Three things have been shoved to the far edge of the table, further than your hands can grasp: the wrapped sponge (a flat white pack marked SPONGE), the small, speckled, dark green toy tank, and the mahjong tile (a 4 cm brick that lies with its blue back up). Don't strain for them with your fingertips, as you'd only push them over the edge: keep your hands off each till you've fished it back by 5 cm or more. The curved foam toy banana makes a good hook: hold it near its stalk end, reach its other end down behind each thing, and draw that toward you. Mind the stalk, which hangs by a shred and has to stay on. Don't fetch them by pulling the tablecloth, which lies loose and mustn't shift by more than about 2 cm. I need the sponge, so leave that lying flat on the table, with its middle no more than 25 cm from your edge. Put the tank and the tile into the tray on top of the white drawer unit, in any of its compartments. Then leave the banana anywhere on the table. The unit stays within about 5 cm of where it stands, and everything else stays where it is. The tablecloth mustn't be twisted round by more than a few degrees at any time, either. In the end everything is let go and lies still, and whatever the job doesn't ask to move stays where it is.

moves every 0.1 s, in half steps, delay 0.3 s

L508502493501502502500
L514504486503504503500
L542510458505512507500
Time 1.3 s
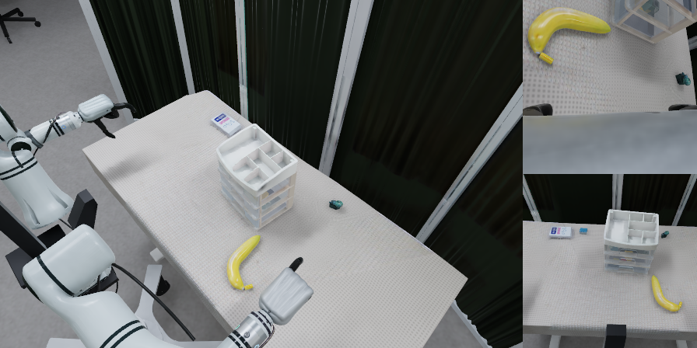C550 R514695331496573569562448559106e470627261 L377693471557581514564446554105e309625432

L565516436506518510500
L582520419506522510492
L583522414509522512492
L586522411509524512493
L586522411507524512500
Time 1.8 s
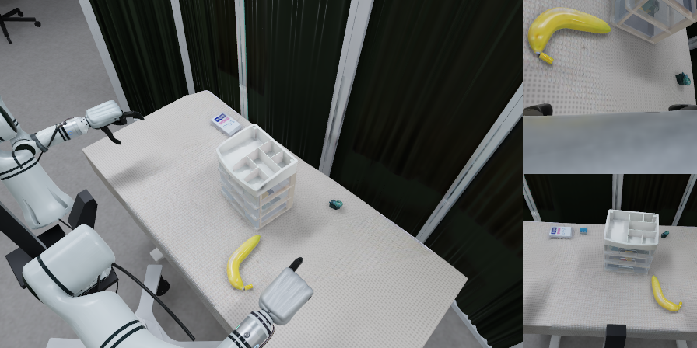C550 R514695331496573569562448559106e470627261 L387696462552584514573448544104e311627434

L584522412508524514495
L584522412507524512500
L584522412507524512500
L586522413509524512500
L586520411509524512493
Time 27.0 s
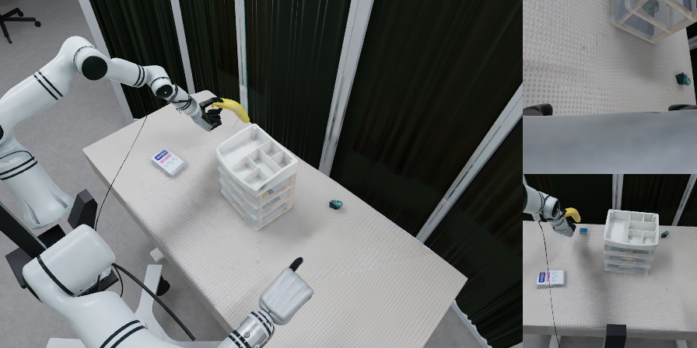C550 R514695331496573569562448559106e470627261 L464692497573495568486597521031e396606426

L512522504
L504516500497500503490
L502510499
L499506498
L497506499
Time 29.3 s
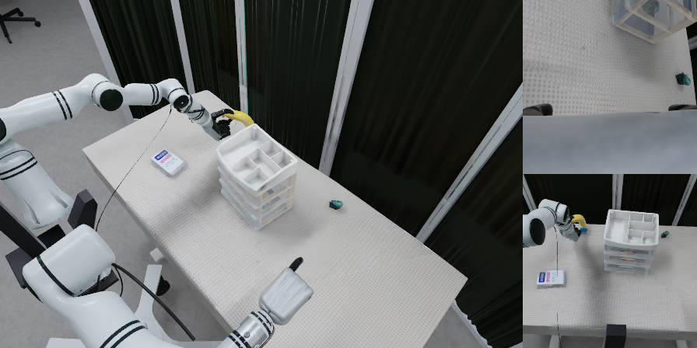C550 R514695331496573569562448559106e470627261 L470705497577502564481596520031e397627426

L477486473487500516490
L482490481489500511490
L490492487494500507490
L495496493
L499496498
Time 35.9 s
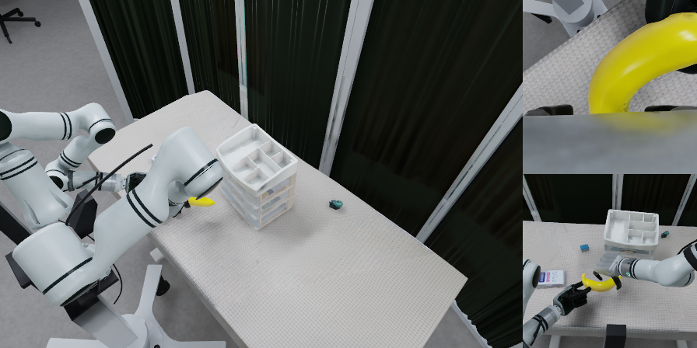C550 R441707402478596483480513597067e472601339 L425701409584463459555558560031e386654424

R501500502499500498465
R498500501500500500471
R498500501502500499471
R500500500502500499471
hold
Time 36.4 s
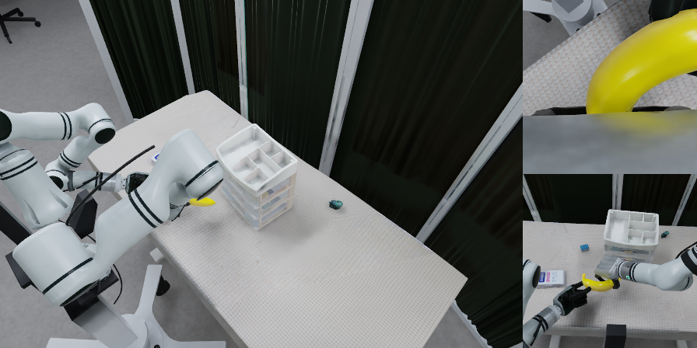C550 R441709401479596483480513597033e472603341 L425701409584463459555558560031e386654424

hold
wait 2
L500500500500500500525
L500500500500500500525
L500500500500500500519
L500500500500500500505
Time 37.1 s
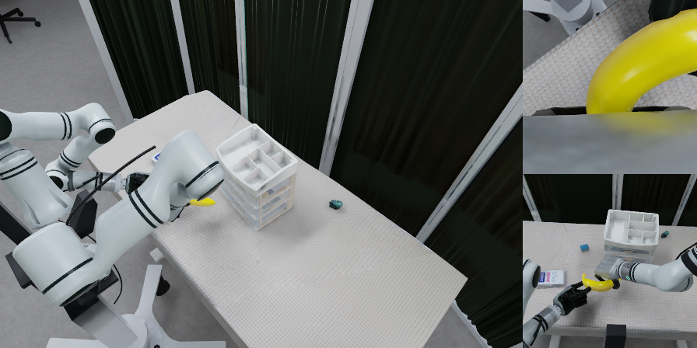C550 R441709401479596483480512597033e472604341 L425701409584463459555558560031e386654424

hold
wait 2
L494502502
L489504504
L473512515497498499500
L461518522e442510533
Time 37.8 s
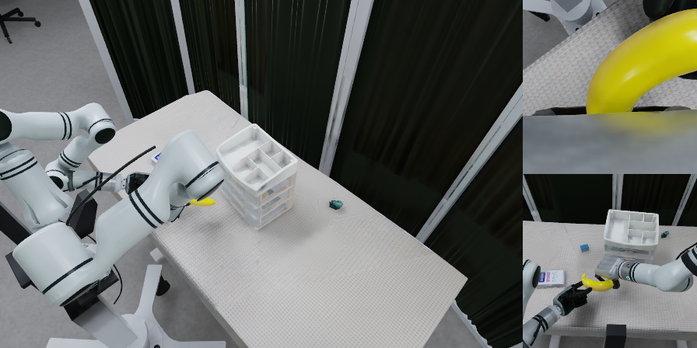C550 R441708401479596484480512597033e472604340 L424701409584463459555558560043e385654424

R503502497500496500490 L465518543473488491505e421506546
R506504493501492497490 L476514570445474480505
R520512479505476492490 L486510585430468474505
R531520464508464488490 L492506595420466471505
R543528451507458484490 L500502599419466467506
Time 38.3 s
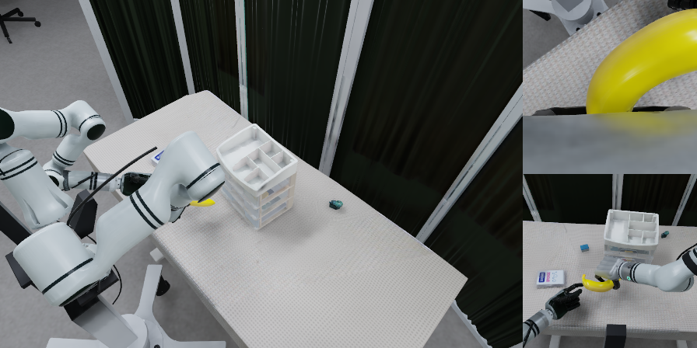C550 R441709401480596483478512597033e473605338 L417704416584453473554565554044e375656430

R544528448509452484490 L506500598418466465505
R535520458512456487490 L513498594417464463505
R536520465507470484490 L509496552455480479505
R544526459509462479490 L511496550457478478500
R548528451511452479490 L517504571429464465505
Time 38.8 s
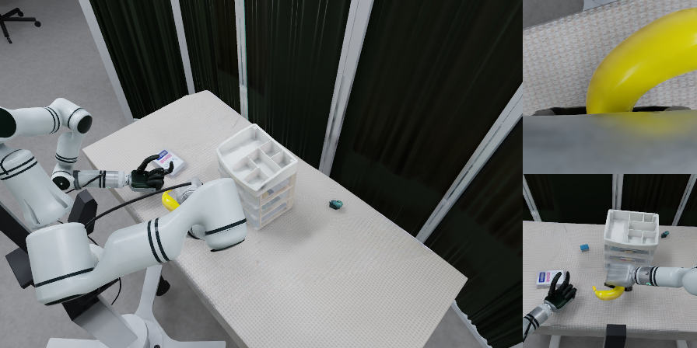C550 R448713392493599487448508585033e483612321 L417706442563438546564576515047e364655435

R546528446515442477490 L528498577422460459505
R542526449515446479490 L534502566421460458505
R541528452514450482490 L538504560422458455505
R544528453513452484490 L545510549422458455506
R548530451511452485490 L547512544422456455505
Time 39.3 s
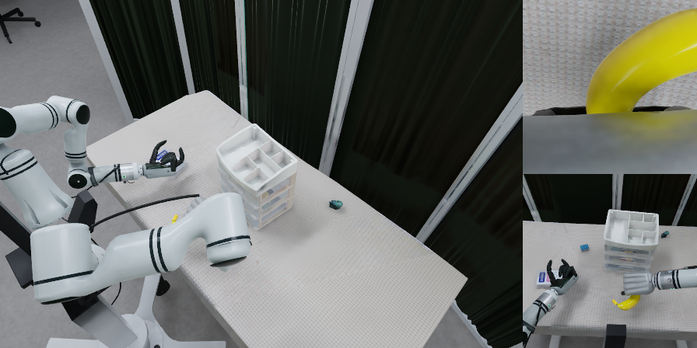C550 R459719381512599498422511562033e485615315 L421707459527468591583555495051e363652438

R541530461510460487490 L553516531424456452505
R531528469509468490490 L555520526425456450505
R516528481505482496490 L558522518427454449505
R505528490500494500490 L563524512427454449505
R499526496 L568526504426452447505
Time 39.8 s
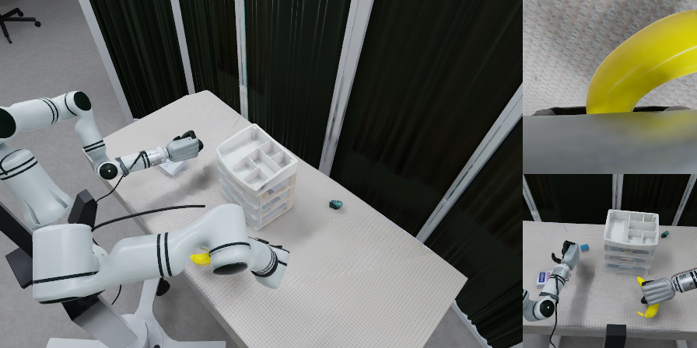C550 R471726372523596516406518530033e485624317 L431710470490530595598518504054e364648439

R499524498 L568524504428450448500
R499516498 L572526498429448450500
R501510497 L572526498429446450500
R503506497 L571528494432446451500
R501502497 L566530494433444455500
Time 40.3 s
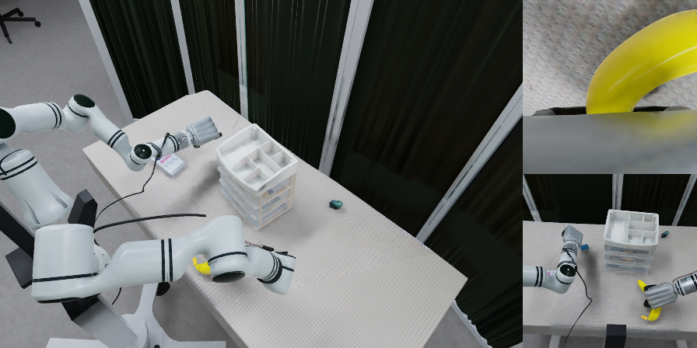C550 R473733370524595520405519523033e483634317 L449718473490591540584487552057e369651436

L547524493454460469500
L528514495474476482500
L513510495489490494500e518490495
L507502495e507490502
hold
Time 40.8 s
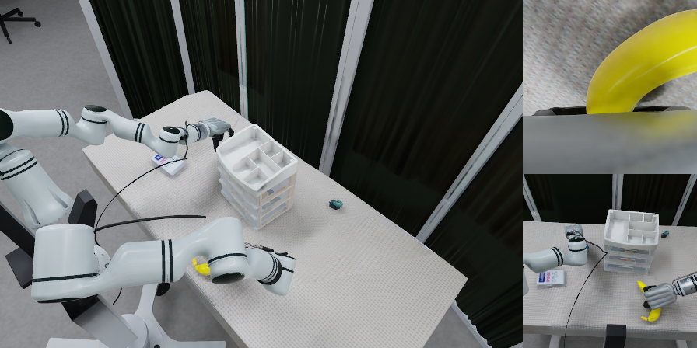C550 R473733369523595520404518523033e483635317 L464724473520597491550498587057e380654429

hold
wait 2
L501506502
L501514502
L504528500
L508540499497502499500
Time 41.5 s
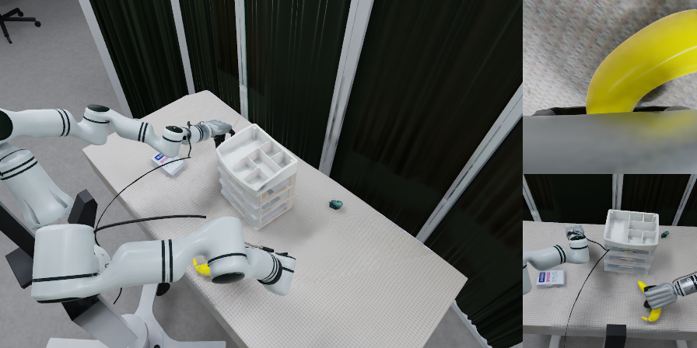C550 R473733369524595520405519523033e483635317 L465725472523597488547500588057e383653427

L505540496
L500536496
L502526495
L500518496
L501510497500502500460
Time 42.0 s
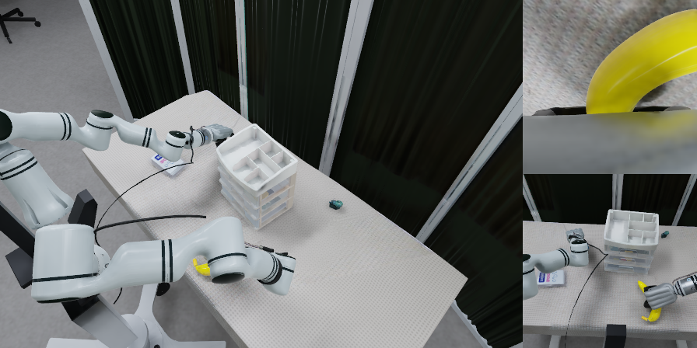C550 R473733369524595520405519523033e483635317 L466732474523596488547500588057e385655424

L500506496500502500460e505494502
L500502496500500500466e503492503
L499502498501500502476
L501502497500500500476
L501502497500500500476
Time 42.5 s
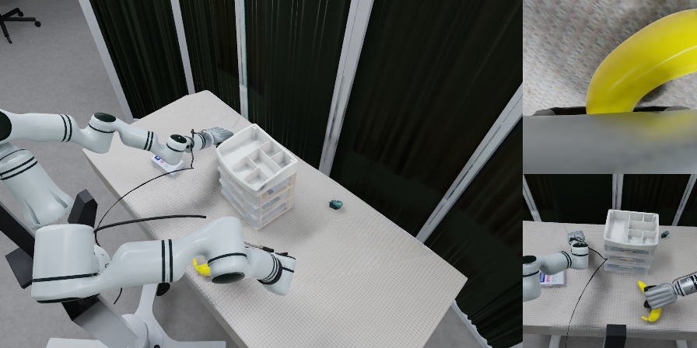C550 R473733369524595520405519523033e483635317 L466735473523596488548500588030e387655422

hold
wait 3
R500500500500500500528 L499494498
R500500500500500500528 L497488499
R500500500500500500519 L496460501502504499490
R500500500500500500505 L491436505504504499490
